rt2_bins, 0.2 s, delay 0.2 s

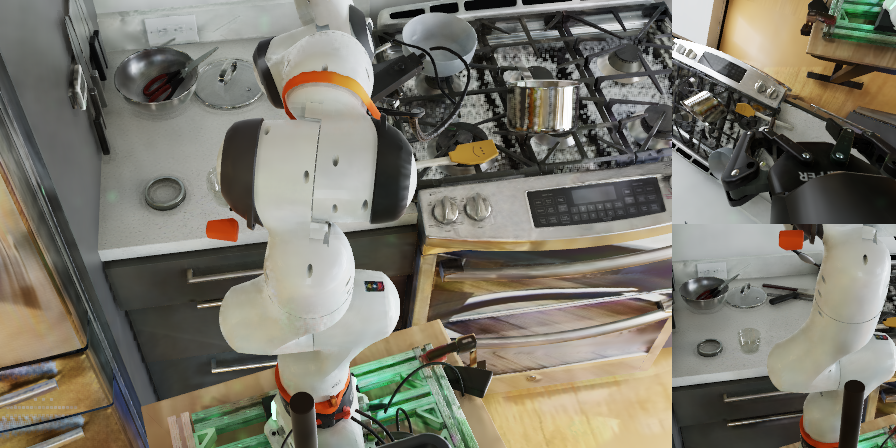R 376 -232 297, -10 -29 -95, -24 93 -26, 88. Camera -626 161 1381, 59 -19 -78, -30 -95 0

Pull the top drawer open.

0 128 145 117 125 125 139 126
